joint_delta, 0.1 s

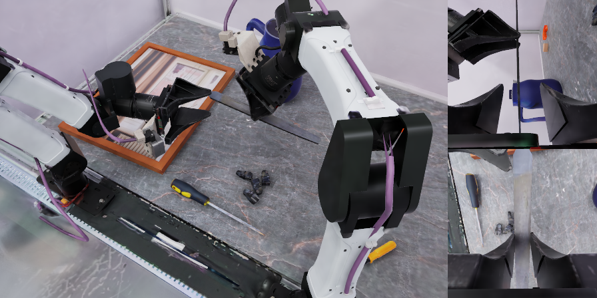R joints 36 101 98 -64 -26 -45, 278 -30 198, 1 57 -82, 100 -4 -2, 24. L joints -24 69 11 55 48 91, 249 81 181, 31 -95 -2, -4 1 -100, 58. Camera -205 -227 716, 54 31 -78, 50 -87 0

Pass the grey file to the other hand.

R500500500501500500476 L498497506499506503501
